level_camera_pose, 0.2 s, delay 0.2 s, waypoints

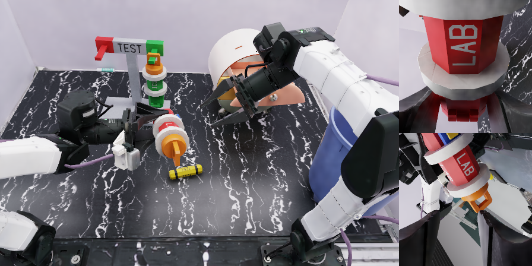R 52 422 464, -78 62 -9, 56 61 -56, 39. L -59 492 495, 99 5 11, -1 96 -29, 46. Camera 708, 4 72 69, 100 -6 0
R513606366422562491556561444039 L485623374599505511499596471046

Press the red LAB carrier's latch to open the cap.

R513601363418555485551558436040 L490607365599489498511596526000
